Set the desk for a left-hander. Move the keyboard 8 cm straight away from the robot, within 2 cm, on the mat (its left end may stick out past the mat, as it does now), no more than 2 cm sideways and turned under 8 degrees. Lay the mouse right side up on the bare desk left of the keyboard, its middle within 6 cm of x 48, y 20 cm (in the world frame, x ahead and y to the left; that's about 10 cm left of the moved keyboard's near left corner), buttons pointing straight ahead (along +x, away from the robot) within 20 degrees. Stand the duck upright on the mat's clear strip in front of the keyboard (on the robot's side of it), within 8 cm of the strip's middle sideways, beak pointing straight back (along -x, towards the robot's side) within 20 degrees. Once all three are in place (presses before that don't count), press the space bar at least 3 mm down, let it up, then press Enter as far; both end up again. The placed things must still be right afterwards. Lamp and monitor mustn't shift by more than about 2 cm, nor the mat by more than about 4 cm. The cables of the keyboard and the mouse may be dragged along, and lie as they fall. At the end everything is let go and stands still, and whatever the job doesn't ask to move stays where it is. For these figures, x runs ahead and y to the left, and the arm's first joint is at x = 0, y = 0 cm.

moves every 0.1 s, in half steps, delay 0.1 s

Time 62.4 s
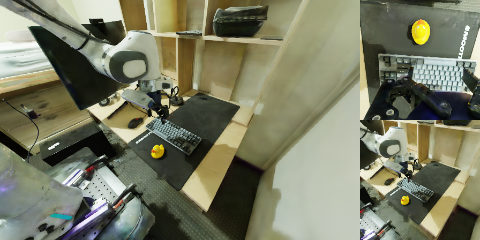C541 R471596358500600499418500558088e405464285

hold
hold
hold
hold
hold
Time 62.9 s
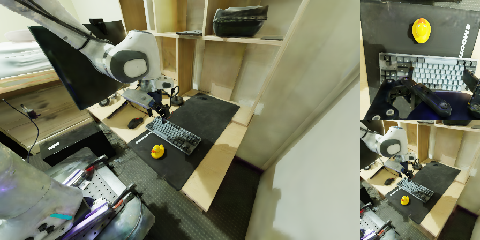C541 R471596359500600499418501558088e405465285

hold
hold
hold
hold
hold
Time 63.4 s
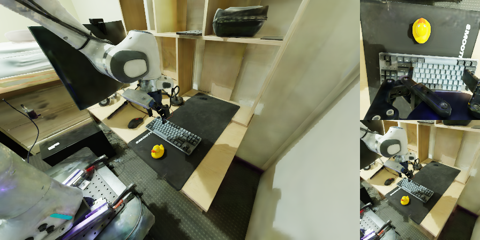C541 R471596359500600499418501558088e405465285

hold
hold
hold
hold
hold
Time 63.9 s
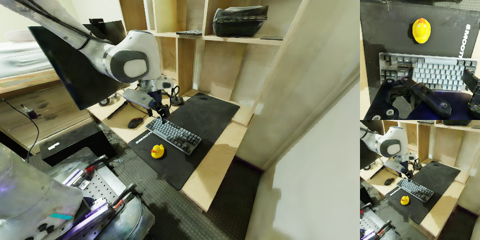C541 R471596359500600499418501558088e405465285

done
